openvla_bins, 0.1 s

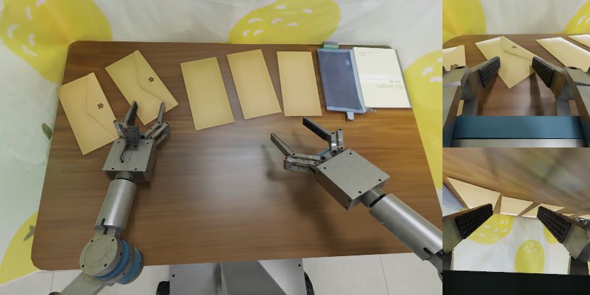R 161 -46 504, -42 -59 69, -88 44 -17, 84. L -190 -108 550, -1 -77 64, 100 3 5, 64. Camera 529, 6 -26 -96

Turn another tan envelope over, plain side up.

128 128 128 128 128 128 233 128 129 127 128 130 136 177
